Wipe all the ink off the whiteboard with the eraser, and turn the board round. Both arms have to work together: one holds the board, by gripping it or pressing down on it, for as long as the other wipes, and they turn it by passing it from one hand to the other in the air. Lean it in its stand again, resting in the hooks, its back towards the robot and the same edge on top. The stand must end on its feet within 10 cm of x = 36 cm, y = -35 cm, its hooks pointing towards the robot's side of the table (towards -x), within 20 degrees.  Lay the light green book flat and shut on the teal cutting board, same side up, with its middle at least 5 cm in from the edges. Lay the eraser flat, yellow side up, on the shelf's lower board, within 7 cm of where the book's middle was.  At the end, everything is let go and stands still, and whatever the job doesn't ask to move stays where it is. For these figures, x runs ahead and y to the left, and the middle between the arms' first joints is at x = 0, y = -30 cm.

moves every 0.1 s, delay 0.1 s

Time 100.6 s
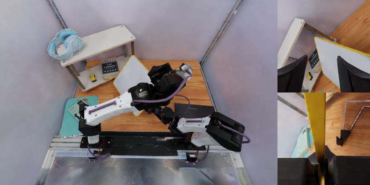C559 R504673335442505581558573537003 L526607345520516597563574475049

R547441525506572511498 L515483504507500505500
R550444527503572508498 L504489503504500503500
R548446537501570505498 L500490502
R547454534500563505498 L501492502
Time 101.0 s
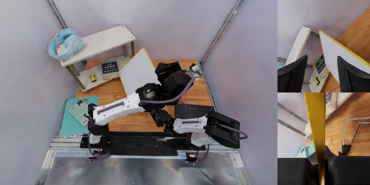C559 R504664339465497593563574526003 L530604346519512597558578479049

R544459540498559502498 L501493501
R540467542496551500498 L501494501
R535475544496544498498 L501495501
R531479544496538497498 L501497501
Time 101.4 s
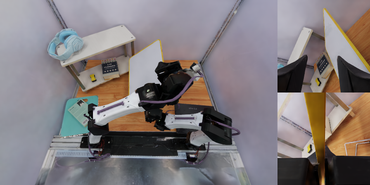C559 R502652349493496600566575508003 L530602346520511597559578479049

R528481545497535498498
R524480543497532498498 L502503501
R521477541498530499498 L502504501
R526479534498529500498 L502503501
